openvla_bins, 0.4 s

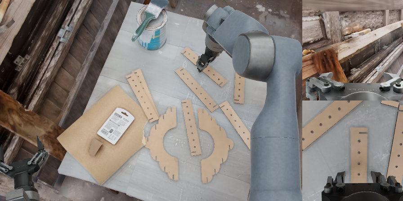R 195 -125 1349, -5 32 95, -71 66 -26, 54. L -390 117 1112, -29 -75 60, 96 -26 13, 103. Camera 1215, 0 -37 -93

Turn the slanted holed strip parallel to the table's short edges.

127 128 128 128 127 128 56 128 128 128 128 128 128 255
